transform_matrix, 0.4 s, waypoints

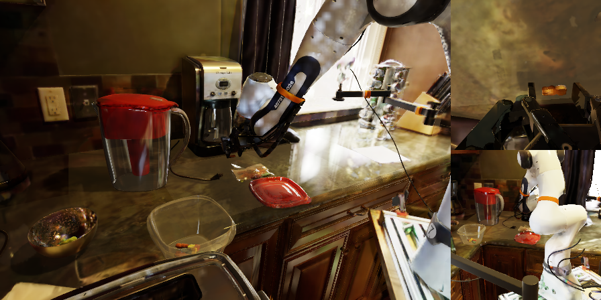R 609 -281 17, 30 -32 -90, 74 67 1, 48. Camera 345 594 409, 30 -88 -38, -94 -34 4
matrix: -0.602 0.741 0.297 0.609 0.669 0.671 -0.319 -0.281 -0.435 0.007 -0.900 0.017; gripper: 0.048

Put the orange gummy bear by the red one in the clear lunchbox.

matrix: -0.603 0.741 0.296 0.613 0.664 0.672 -0.328 -0.283 -0.442 -0.001 -0.897 0.015; gripper: 0.047
